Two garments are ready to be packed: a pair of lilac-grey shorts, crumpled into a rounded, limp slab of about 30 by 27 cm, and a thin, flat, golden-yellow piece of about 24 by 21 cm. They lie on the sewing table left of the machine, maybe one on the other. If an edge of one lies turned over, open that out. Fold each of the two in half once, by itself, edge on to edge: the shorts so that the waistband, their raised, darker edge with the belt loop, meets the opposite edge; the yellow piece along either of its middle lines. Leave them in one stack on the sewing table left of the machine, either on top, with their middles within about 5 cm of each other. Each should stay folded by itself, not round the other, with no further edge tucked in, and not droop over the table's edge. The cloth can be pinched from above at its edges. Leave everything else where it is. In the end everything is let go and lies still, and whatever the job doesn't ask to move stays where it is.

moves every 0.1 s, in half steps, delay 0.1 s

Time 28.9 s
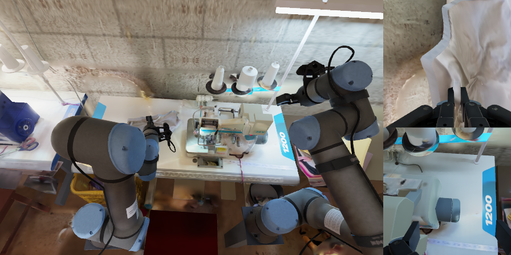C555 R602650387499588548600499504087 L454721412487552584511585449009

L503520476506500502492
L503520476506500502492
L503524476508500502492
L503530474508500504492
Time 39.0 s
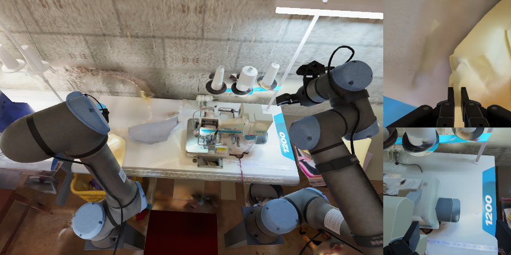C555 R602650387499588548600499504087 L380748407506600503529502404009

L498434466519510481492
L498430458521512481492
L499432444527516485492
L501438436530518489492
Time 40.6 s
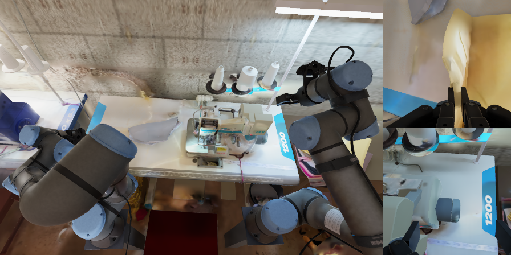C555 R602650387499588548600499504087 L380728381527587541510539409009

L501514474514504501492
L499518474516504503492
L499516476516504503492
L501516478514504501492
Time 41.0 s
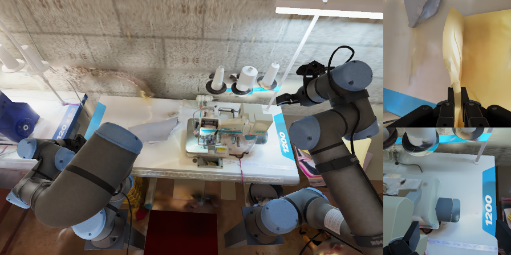C555 R602650387499588548600499504087 L380731377528583548507548413009

L501518480512504501492
L501522480512504501492
L501524478514502503492
L499522478514502501492
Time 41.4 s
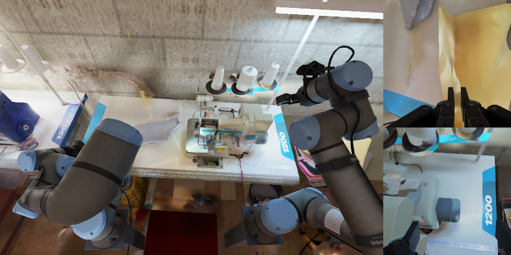C555 R602650387499588548600499504087 L381735373528579554504555417009

L499518482512502501492
L499520484512502501492
L501522484512502501492
L501526482512502501492
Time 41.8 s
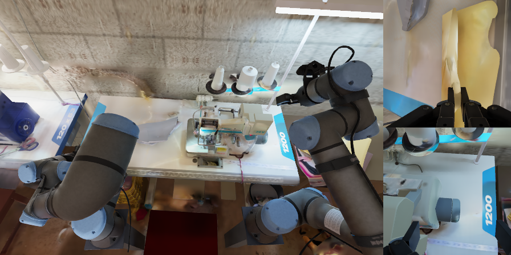C555 R602650387499588548600499504087 L380739369528575560502562422009

L501522484510502502492
L501522486510502502492
L501520486512502501492
L500514490508502502514
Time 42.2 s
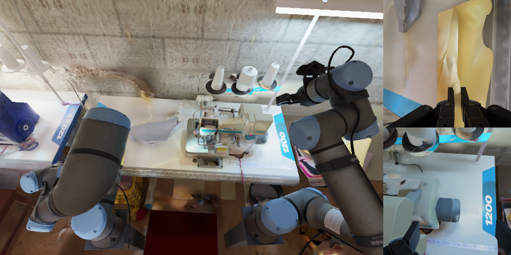C555 R602650387499588548600499504087 L381743366528571565501567426009

L500506494504502502506
L498490494500500500526
L495482488500500500517
L491460484500500500529
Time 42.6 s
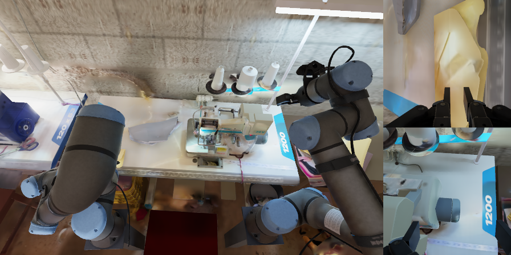C555 R602650387499588548600499504087 L381743365528569566500569428020

L489446482500500502523
L489420484500500502514
L491408484
L494434492
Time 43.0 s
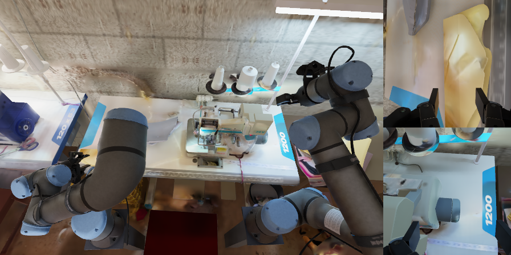C555 R602650387499588548600499504087 L380732362528569566500569428047

L496472496
hold
hold
hold
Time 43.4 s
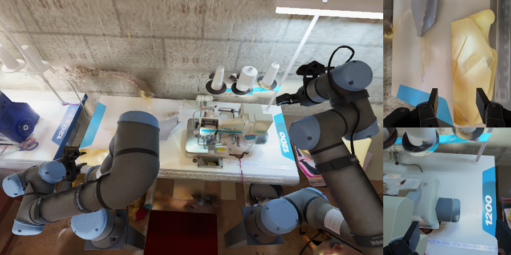C555 R602650387499588548600499504087 L379727361528569566500569428048

L504504498496502500500
L516516495488508499500
L530532489472516497500
L535546482458520498500
L531554477448522504500
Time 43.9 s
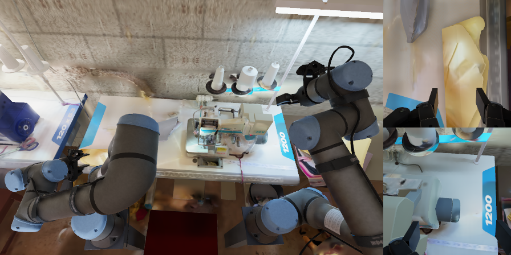C555 R602650387499588548600499504087 L382730360532576556496561421048

L523558479445520513500
L509554486443518521500
L496546496447514530500
L486536511456510538500
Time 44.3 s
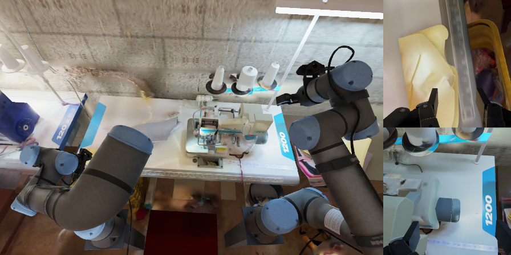C555 R602650387499588548600499504087 L386741357530593523481529406048

L483526523466504542500
L483516531476502539500
L487508531485500531500
L493502522493500520500
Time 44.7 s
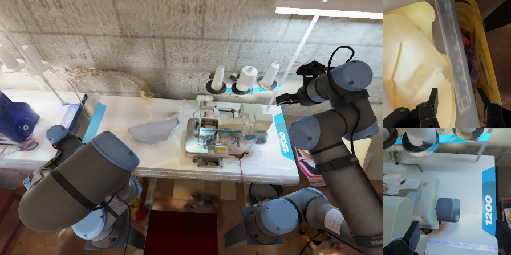C555 R602650387499588548600499504087 L383745360506600502474503403048

L497500512498498508500
L498498504
hold
hold
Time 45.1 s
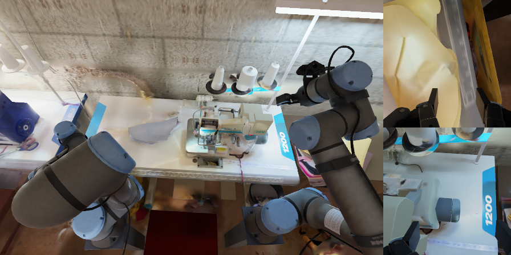C555 R602650387499588548600499504087 L383745362500600500475500403048

hold
L498504502
L496508502500502500500
L496512502
L498514500
L500514500
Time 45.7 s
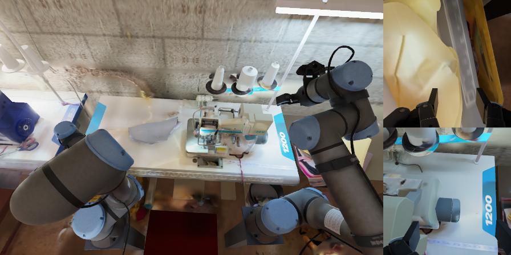C555 R602650387499588548600499504087 L382747363500600500474500403048

L500514500500502500500
L500512500
L500512500
L500510500
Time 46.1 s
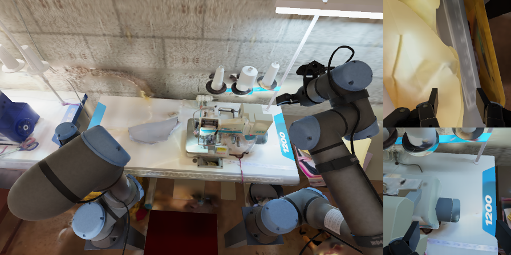C555 R602650387499588548600499504087 L382749363500600500473500404048

L500512500
L500512500
L500512500
L502508500
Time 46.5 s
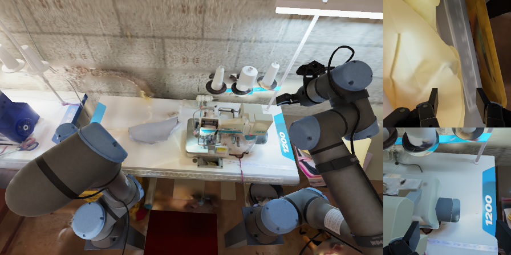C555 R602650387499588548600499504087 L381750364500600500473500404048

L502508500
L502510500
L502512498
L504512498
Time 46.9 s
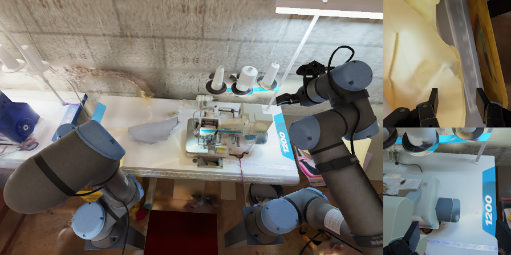C555 R602650387499588548600499504087 L381752364500600500473500404048

L504510498
L504508498
L504504496
L504502496
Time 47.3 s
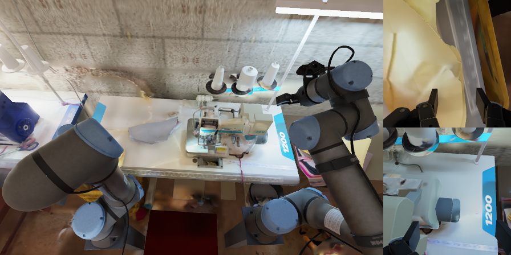C555 R602650387499588548600499504087 L381753364500600501473500404048

L504502496
L504502496
L504504496
L504504496
L504504498
L504502498
L504502498498502500460
L504502496498502500460
L504502496498502500460
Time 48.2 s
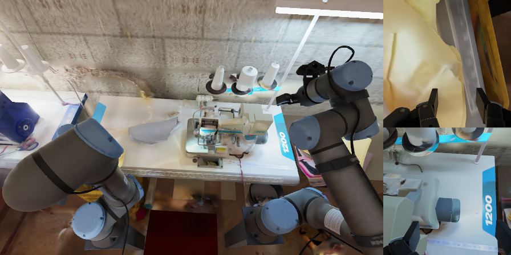C555 R602650387499588548600499504087 L381752364500600501473500404041

L504500496498500498468
L506506496498500498480
L506502498500500498483
L504500498500500498488
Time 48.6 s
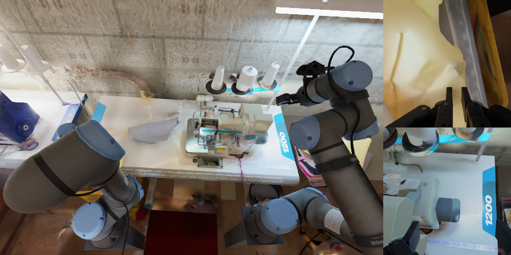C555 R602650387499588548600499504087 L381751364499600500472500404011

L506502498500500498492
L504498496498500498492
L500500498500500500492
hold
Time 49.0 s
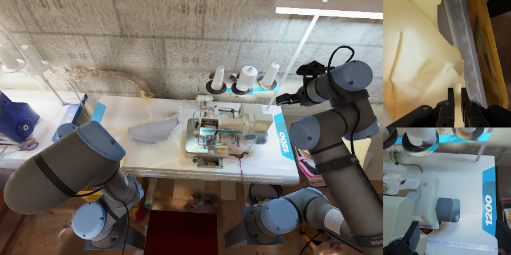C555 R602650387499588548600499504087 L381751364500600500472500404009

hold
hold
hold
hold
L502502500
hold
hold
L500500500
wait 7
L501464514
L501430526
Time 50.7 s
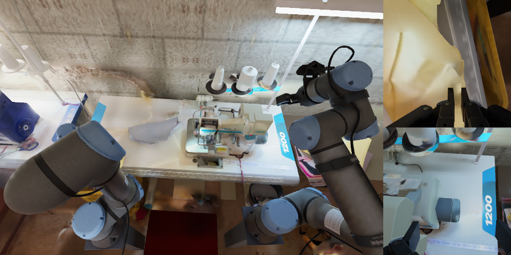C555 R602650387499588548600499504087 L382751364500600500472500404009

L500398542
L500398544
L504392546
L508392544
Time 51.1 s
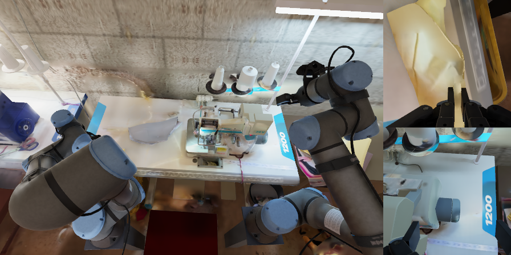C555 R602650387499588548600499504087 L382734371500600500472500404009

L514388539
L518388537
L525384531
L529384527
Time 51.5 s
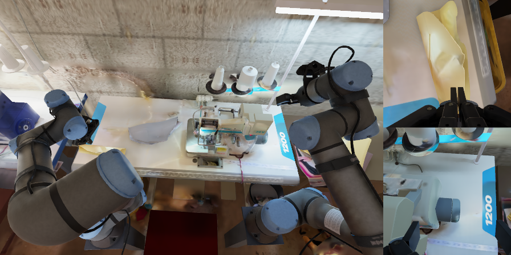C555 R602650387499588548600499504087 L385714378500600500472500404002

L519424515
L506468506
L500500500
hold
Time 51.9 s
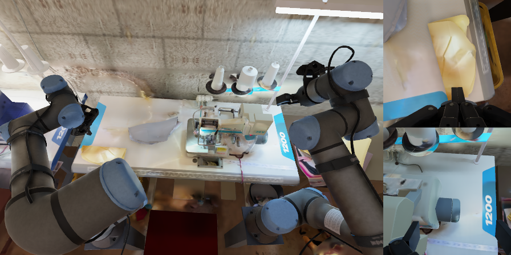C555 R602650387499588548600499504087 L388702380500600500472500404001

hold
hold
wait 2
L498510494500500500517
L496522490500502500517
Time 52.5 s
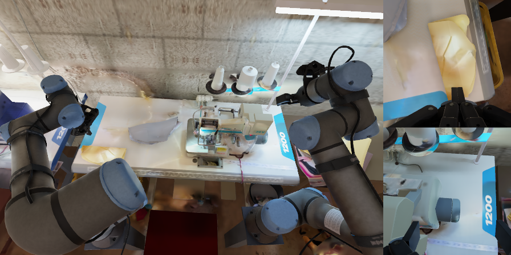C555 R602650387499588548600499504087 L388703380500600500472500404001

L493530486500502500516
L493530488500502500505
L493528486
L493528486
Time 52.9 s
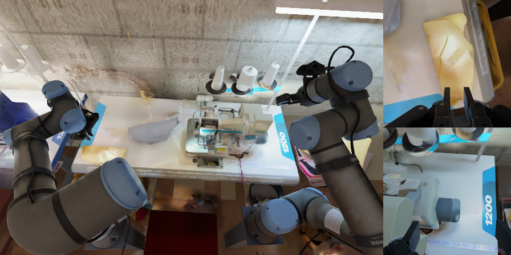C555 R602650387499588548600499504087 L387708378500600500471500404018

L493530486
L493526488500502500500
L493526488500502500517
L493528488500502500517
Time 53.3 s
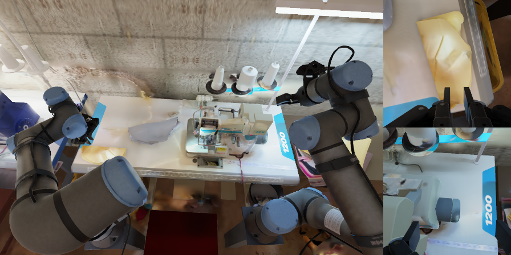C555 R602650387499588548600499504087 L386713376500600500471500404018

L493530488500502500516
L493530488500502500505
L493530488
L493532486
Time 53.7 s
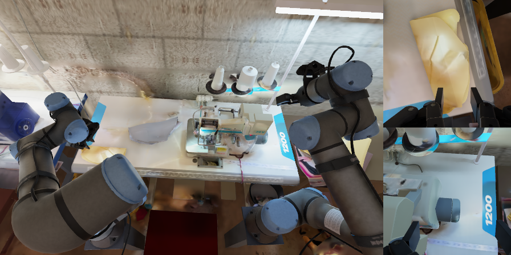C555 R602650387499588548600499504087 L385718373500600500469500405035

L493532486
L493528488500502500500
L496528490500502500514
L496530492498502500514
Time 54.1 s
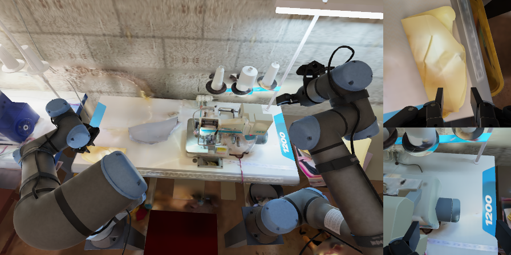C555 R602650387499588548600499504087 L384723371500600500469500405035

L496532490498502498513
L496532490
L496532490
L496534492
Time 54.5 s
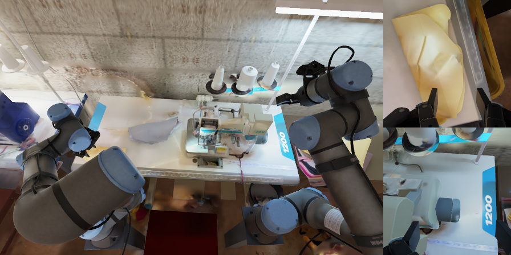C555 R602650387499588548600499504087 L383728370500600500468500405049

L496532492
L496526492
L498524494
L498524496
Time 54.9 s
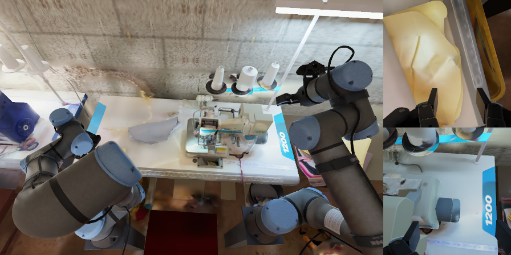C555 R602650387499588548600499504087 L383734368500600500468500405049

L500524498
L498522498
L500520498
L500518498
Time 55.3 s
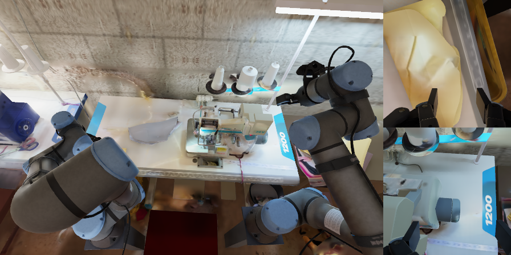C555 R602650387499588548600499504087 L382738368500600500468500405049

L500516498500502500500
L498514500
L498512500
L500512498
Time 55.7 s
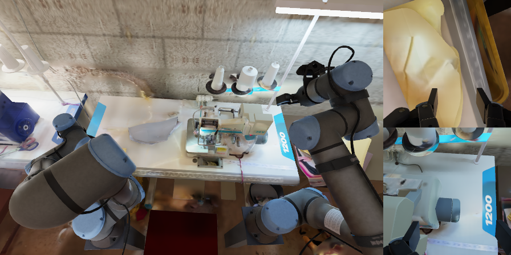C555 R602650387499588548600499504087 L382740368500600500467500406049

L500512498
L500510498
L498508500
L500508498
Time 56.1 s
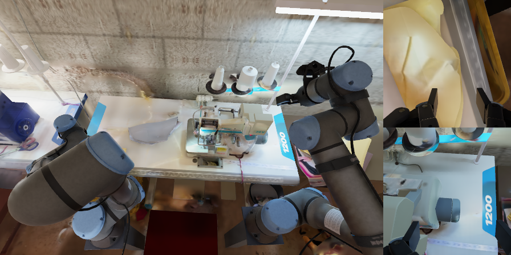C555 R602650387499588548600499504087 L382742368500600500467500406049

L500508498
L500508498
L498506500
L498508500
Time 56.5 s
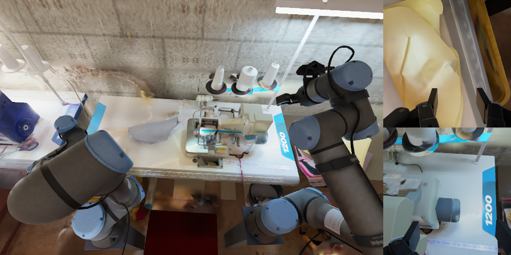C555 R602650387499588548600499504087 L382743367500600500467500406049

L500506500
L500508498
L500506498
L500508498
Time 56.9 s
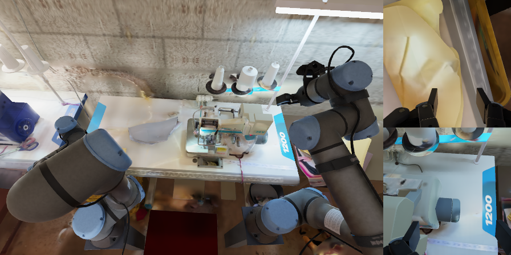C555 R602650387499588548600499504087 L382744367500600500467500406049

L498506500
L500508500
L498506500
L500504498
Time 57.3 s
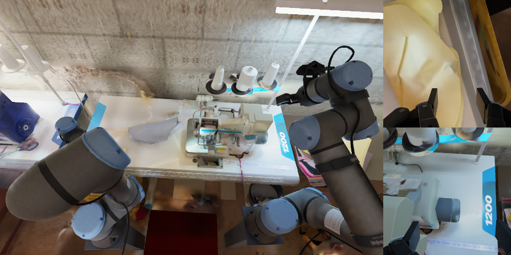C555 R602650387499588548600499504087 L382745367500600500467500406049

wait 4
L498504502
L498508502
L498512502
L498512500
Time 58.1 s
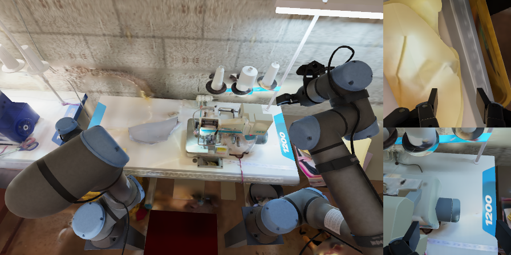C555 R602650387499588548600499504087 L382746367500600500467500406049

L498514500
L498512502500502500500
L498512502
L500510502
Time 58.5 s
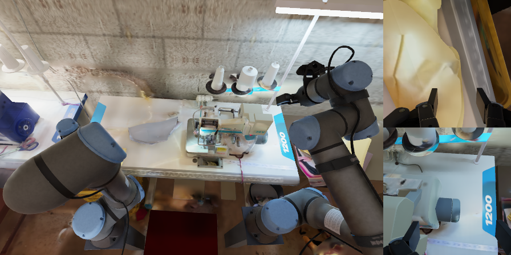C555 R602650387499588548600499504087 L381748368500600500466500406049

L500512500
L500510500
L500510500
L498510500
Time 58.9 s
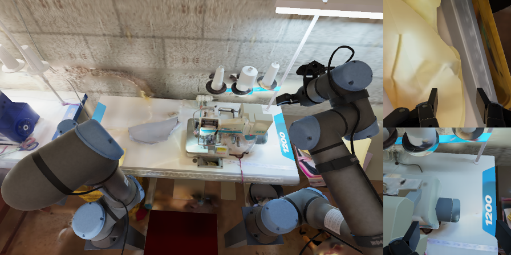C555 R602650387499588548600499504087 L381750368500600500466500406049

L500510500
L500510500
L500510500
L500510500
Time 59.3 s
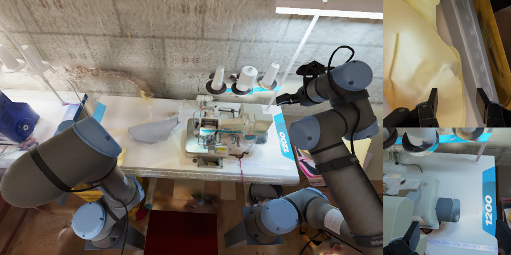C555 R602650387499588548600499504087 L381751368500600500466500406049

L502510500
L502506498
L504504498
L504502498
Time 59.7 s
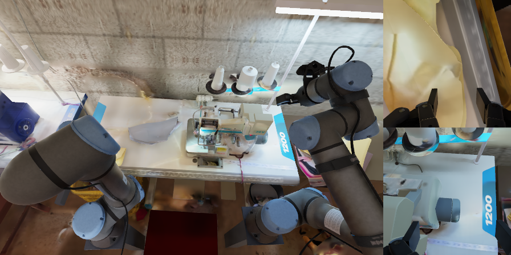C555 R602650387499588548600499504087 L381752368500600500466500406049

L504502498
L504502498
L504502498
L504502498
L504502498
L504502498
L504502498500502498460
L504502498500502498460
L502502498500502500460
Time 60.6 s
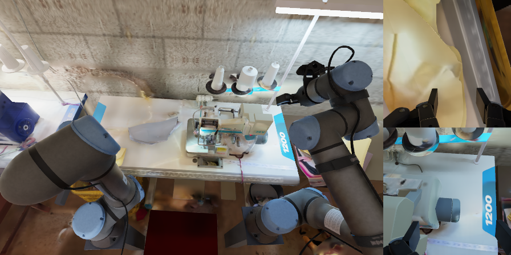C555 R602650387499588548600499504087 L381752368500600501466501406041

L504498498498500500467
L504504498498500498479
L506500500498500498482
L504500500498500498490
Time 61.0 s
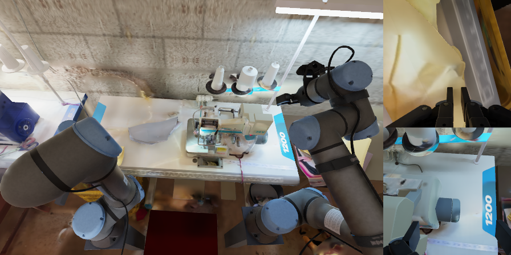C555 R602650387499588548600499504087 L381751368499600500465500406010

L504500500498500498492
L502498498500500498492
L498500500500500500492
hold
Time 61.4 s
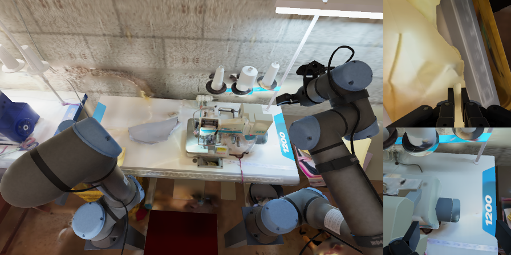C555 R602650387499588548600499504087 L381751368500600500465500406009

hold
hold
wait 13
L500488502
L500474504
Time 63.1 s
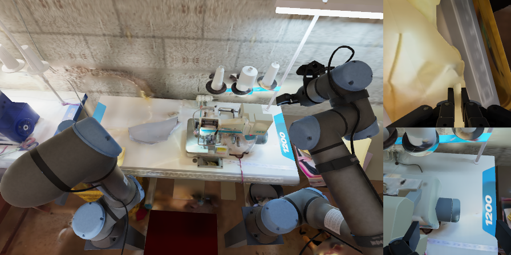C555 R602650387499588548600499504087 L381751368500600500465500406009

L500462510
L501460514
L501458518
L501456520
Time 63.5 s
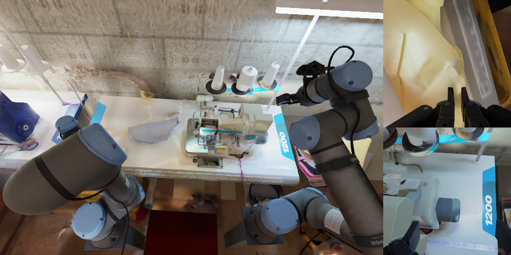C555 R602650387499588548600499504087 L381745369500600499465500406009

L499452524
L499452524
L499468516
L500486508
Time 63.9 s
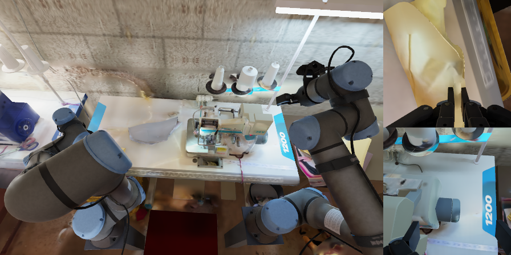C555 R602650387499588548600499504087 L381737373500600499465500406009

hold
hold
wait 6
L501478514
L503454530
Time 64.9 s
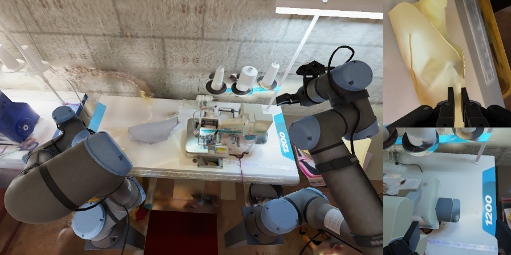C555 R602650387499588548600499504087 L381736374500600500465500406009

L512438545
L520440547500496500492
L530444551500494500492
L536446552500492500492
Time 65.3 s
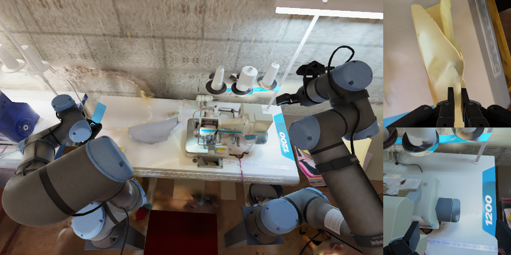C555 R602650387499588548600499504087 L384726381500600499466500406009

L534462542
L525476529500496500492
L521488519500496500492
L521486519
